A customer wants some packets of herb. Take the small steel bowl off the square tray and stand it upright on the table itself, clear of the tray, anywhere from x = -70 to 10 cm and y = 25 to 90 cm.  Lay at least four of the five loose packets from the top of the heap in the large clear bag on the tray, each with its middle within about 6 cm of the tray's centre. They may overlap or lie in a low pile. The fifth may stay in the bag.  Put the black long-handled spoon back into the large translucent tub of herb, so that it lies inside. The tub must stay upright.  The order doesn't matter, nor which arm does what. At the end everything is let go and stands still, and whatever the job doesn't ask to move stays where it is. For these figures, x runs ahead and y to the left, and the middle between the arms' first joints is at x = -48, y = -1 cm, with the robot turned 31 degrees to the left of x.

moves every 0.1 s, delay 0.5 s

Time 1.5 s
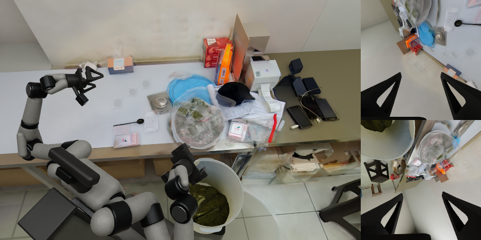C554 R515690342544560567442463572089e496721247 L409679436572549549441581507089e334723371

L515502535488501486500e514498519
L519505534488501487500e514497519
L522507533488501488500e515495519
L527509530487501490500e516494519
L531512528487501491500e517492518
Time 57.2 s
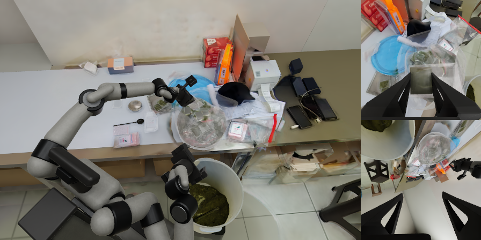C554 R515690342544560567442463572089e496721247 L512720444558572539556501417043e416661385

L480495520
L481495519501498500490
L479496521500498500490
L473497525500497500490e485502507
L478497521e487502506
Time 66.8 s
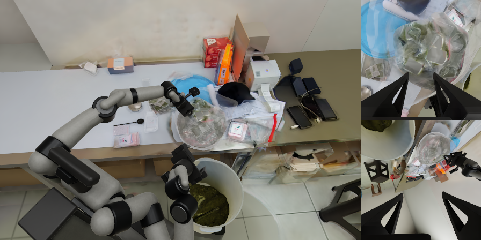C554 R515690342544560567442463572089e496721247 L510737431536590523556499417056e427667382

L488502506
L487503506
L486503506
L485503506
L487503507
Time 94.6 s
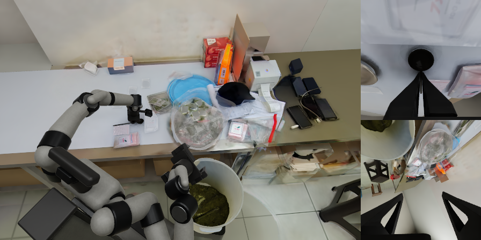C554 R515690342544560567442463572089e496721247 L428780447480598498515501401005e403675395

L500490499
L497501498
L496502497
L497501498
L497500498
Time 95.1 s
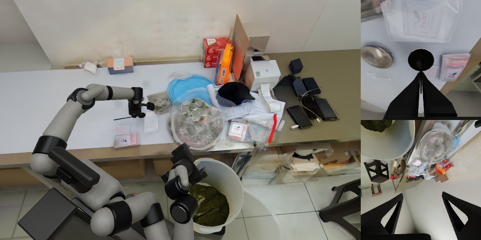C554 R515690342544560567442463572089e496721247 L433764446481598499515502401005e403667392

L498500498
hold
hold
hold
hold
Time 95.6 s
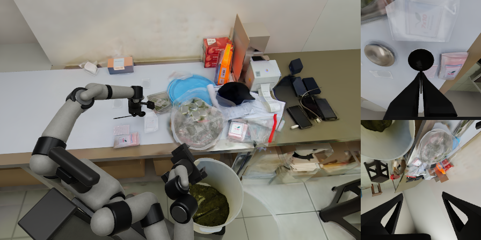C554 R515690342544560567442463572089e496721247 L432764445480598498516501401005e403666392

R503503500502502503461 L505491492499502496496
R506506500505503507461 L510482485499505492496
R508509499507504510475 L515472484500507488496
R509511499507505511495 L517468487502507487496
R508510499506505510500 L516471488502506487496
R509510499506505510500e490515500 L518471486502507487496
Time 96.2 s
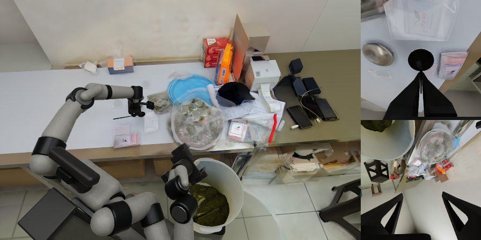C554 R515690342544560567443462572076e495722247 L432764443481598496516499401005e401664391

R509511499507505511500e490516501 L518470484501508487496
R509507499508505510500 L518469485501507487496
R509506499508505510500 L519469484501507486496
R510509499507505511500 L519469481500507486496
R509510499507505510500 L519470482500507486496
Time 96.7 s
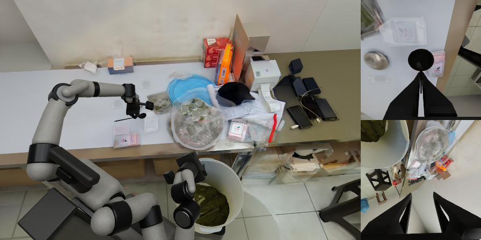C554 R519695342539560570456445571049e491727245 L437753433499600494504494400005e390654385

R509511499507505511500 L520470482500508486496
R509512499507505512500 L521472479500508486496
R509510499507505511500 L520475481500507487496
R509510499507505510500e489512502 L522476481500507486496
R510512500508506512500e489513503 L524477480500508485496
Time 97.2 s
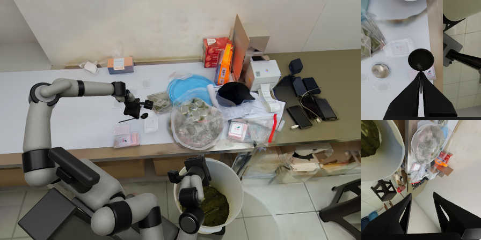C554 R523698342534557574473430566049e486733245 L445739423519598493491494401005e379647378

R509508499507505510500 L521480481500507487496
R509506499507504510500 L523481482500507487496
R510510500508504512500 L526481480500508486496
R509510499507504511500 L524484482501507487496
R509510498506504511500 L523487483501506487496
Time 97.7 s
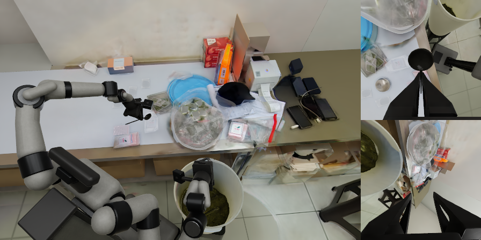C554 R527705341529555578494420559049e480737244 L454729412538591487477495403005e371645374

R510511499507503513500e495510505 L526488481500507485496
R510510499506503512500e496510506 L525488482500506487496
R511508499506502512500 L525490482500506488496
R511508499507501512500 L528490480500507486496e501509512
R510509500506501512500 L525491481500507487496e501509512
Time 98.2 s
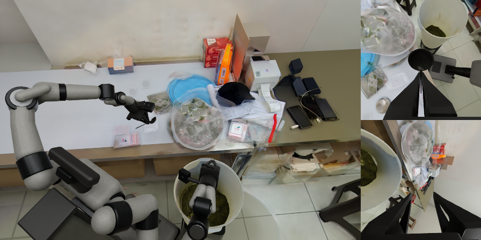C554 R531708341526551582511414550049e477740245 L463723402554582480465500406005e367645373

R509508500505500512486 L524495482499506487496
R510512501506498514486e503507507 L528494483500506486496
R510511500505499512492e503508508 L526494482500507488496
R508508500504497511500 L528496477500508488496
R509508500504495512500 L531496477500508486496
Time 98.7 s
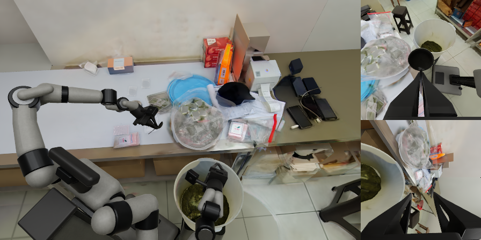C554 R536714341517547586530414541049e476743246 L475718390566568470453506412005e367648376

R509511501503495511500 L528497478500507487496
R505509503503493509500 L528499479500507487496
R505509504503491510500e513502509 L531498480500507486496
R506509503502493510500e513503510 L529498479499507487496
R505506503502492509500 L529499478499507487496
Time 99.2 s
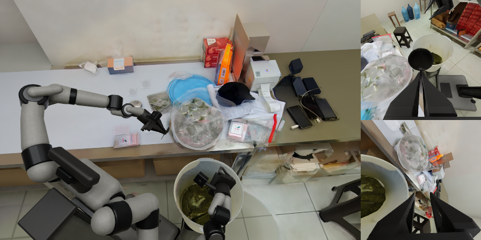C554 R541720341503542591549420535034e478745248 L487717382576553461446515417005e372653383

R505507502502489509500 L531498478499507486496
R506509502502490508500 L529498478499507487496
R505506503502490507500 L529498476499507487496
R504507504502489508500 L531498477499507486496
R505507503501490507500e521483500 L528498478498507487496
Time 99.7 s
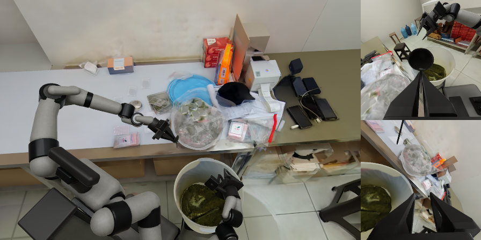C554 R544725343485537592557427538034e484745251 L499717372579537451441525423005e383661391

R505506503501490507500e522480499 L528498476498507487496
R505508503501489508500 L531496476498507485496
R504511503500490508500 L528496476498507486496
R505504502502492506500 L524497477498507488496
R504501503502492504500e520479503 L522496482498505489496
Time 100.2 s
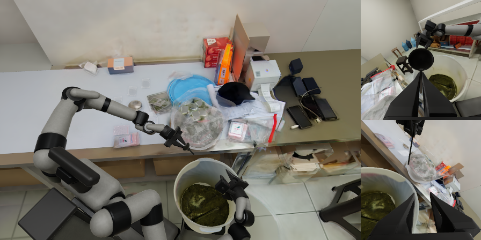C554 R546730344464529589561435546034e492742254 L512718362578520441438536430005e397672396

R503503502501493504500e520476501 L520495484498504490496
R503504501499494503500 L515495485498504492496
R502504501500496503500 L512494489498503494496
R502502500500497502500 L510494492499503495496
R501498501501497501500e510485501 L508495492500503495496
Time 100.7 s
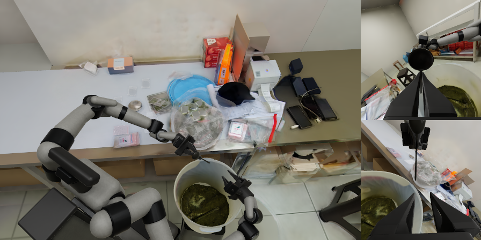C554 R549734345447520583561441553034e500736256 L524719354574504433439547436005e410685397

R501499501e511481500 L507495492499502495496e508513498
R502502501500498501500 L507495491499502495496e507513498
R502504500500498502500 L507497492499502496496
R502504500500498502500 L507497493500502496496
R501497500e508487502 L505494494500502496496
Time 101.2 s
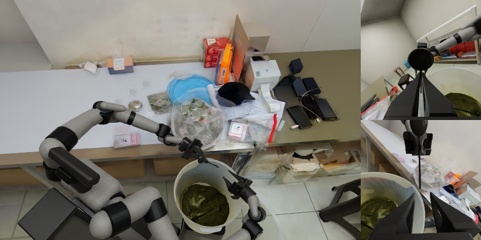C554 R549736345441517579560444557034e506730258 L530719350571498429440551438005e417692396

R501496500e506488500 L503494495499502497496
L501495497
R501502500 L501495498
L501494499
L501494498
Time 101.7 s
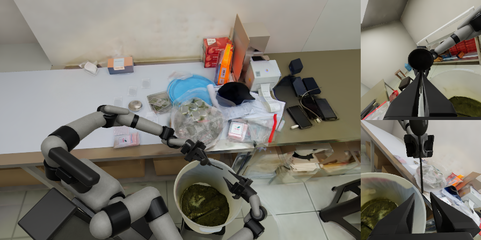C554 R550736346438516577559445559034e509725259 L532719347569494428441554440005e420696394

L501496499
hold
hold
hold
hold
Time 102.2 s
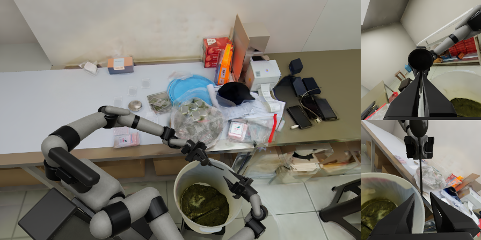C554 R550736346438516577559445559034e510723259 L533718347568493427441554440005e420697394

R495502506
R490503513
R485505516
R484504516
R488503512e505490501
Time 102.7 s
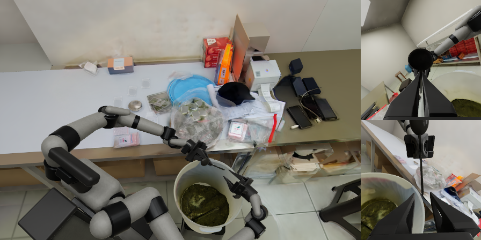C554 R550736346438516577559445559034e510722259 L533718347568492427441554440005e421697394

R491503509e505489501
R495502505
R496501502
R498499501500499500466
R498499501500499500466
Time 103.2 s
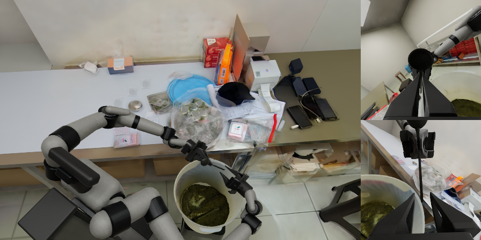C554 R546738352439515578560445558034e511722259 L533718347568492427441554440005e421697394

R498499501500499500480
R498499501500499500495
R498499500500499500495
R498500500500499500495
L500500500500500500526
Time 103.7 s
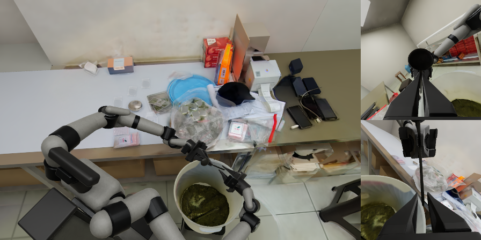C554 R545739353439516577560446559006e512719259 L533718347568492427441554440005e421697394

L500500500500500500526
L500500499500500500521
hold
hold
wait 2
L491502510
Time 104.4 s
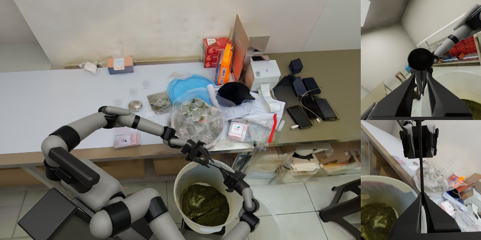C554 R544739353438515577560446559006e512719259 L533718347568492427441554440029e420697394

L482503519
L476496527
L474491528
L482490518
L486484510
Re503493500 L487475506
Re503493500 L487470506
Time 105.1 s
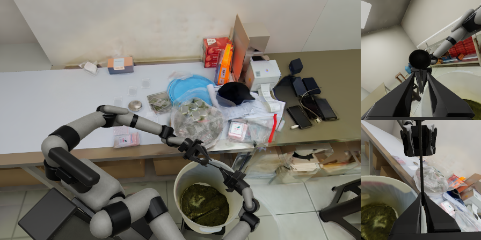C554 R544739353438515577560446559006e512719259 L528717351568492427442554440029e417695396

L492482508
R502502500 L494486508
R502501500 L495486505
L495484505
L496487505
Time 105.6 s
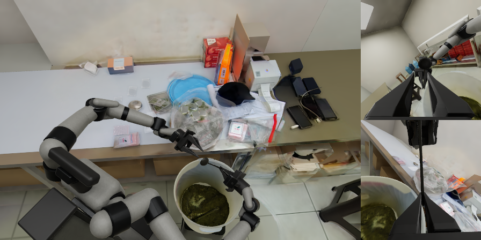C554 R543738353437516576558446560006e512718259 L520706355567491426441555440029e408688399

L496491505
L497493505
L498492504
L498493504
Re502494500 L497493504
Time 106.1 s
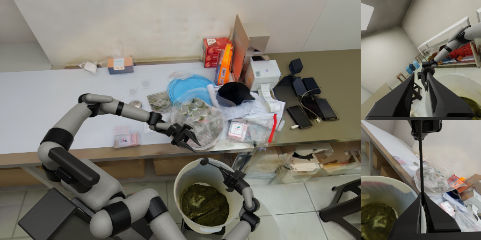C554 R544738353437515576560446560006e513718259 L517699356567491426441555440029e404682399

Re502494501 L498494504
L499496504
L500498503
L500500503
L500500503
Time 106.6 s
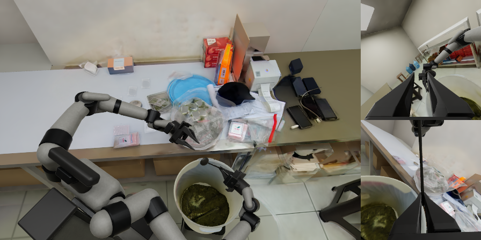C554 R544738353438515577560446559006e513717259 L516695357567491426441555440029e402679399

L500500503
L500500502
hold
hold
hold
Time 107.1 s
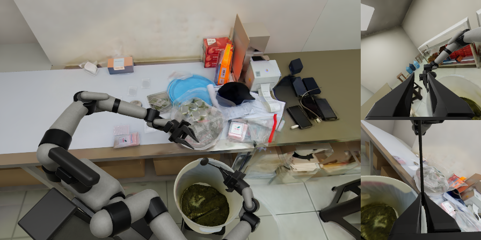C554 R544739353437516576560446560006e513716259 L516694357567492426441555440030e401678399

R500500501e500500500
R499502504498500501495e502498502
R498504508495499503495e504494504
R497507512491498505495e507490508
R495507515488497506495e509486510
R493505517487497506495e509482511
R492506516485497506495e510479511
R491508514482497506495e509476512
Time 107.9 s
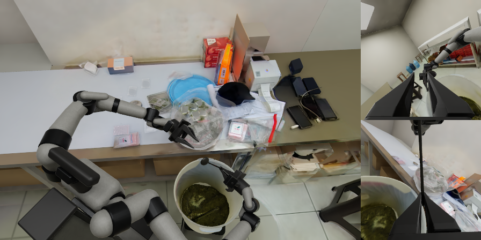C554 R544740354438515577561449560006e514715260 L516694358568492427441554440030e401678399

R490508511480498506495e508472511
R490507507480499505495e506469510
R490508501478500505495e504466509
R490509494476501505495e501466507
R491505490477501503495e499464504
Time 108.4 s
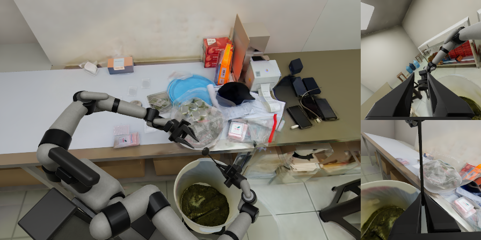C554 R541746361432525569564475573006e518707264 L516694358568492427441554440030e401678399

R492504484477502502495e496464502
R491504478477504501495e493465499
R491502474478505500495e490465496
R491502469478505500495e488468494
R491504465479506501495e487472493
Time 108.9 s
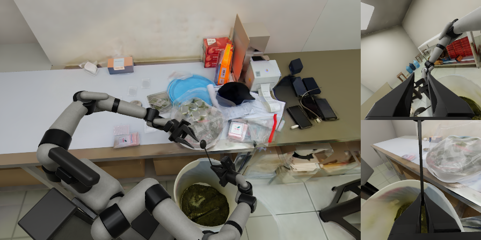C554 R535753359429542556566513574006e519692268 L516694358568492427441554440030e401678399

R490503465481506501495e486476492
R491501467483506500495e485479491
R491499471485505500495e485483491
R492497476488504499495e487486492
R493497481491503499495e489489493
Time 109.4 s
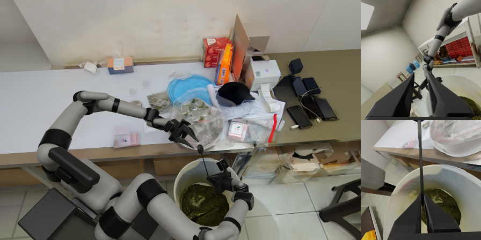C554 R530758344430558542570544556006e515677267 L516694358568492427441554440030e401678399

R494498485494502499495e492492494
R496499490496501500495e495496496
R498499496e498498498
hold
hold
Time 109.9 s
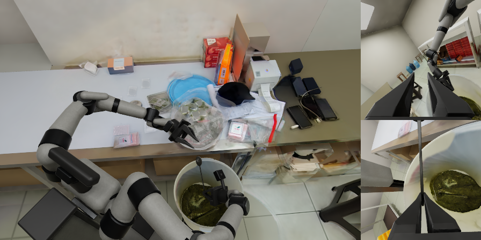C554 R525759330433566533574557537006e509669263 L516694358568492427441554440030e401678399

hold
hold
hold
hold
hold
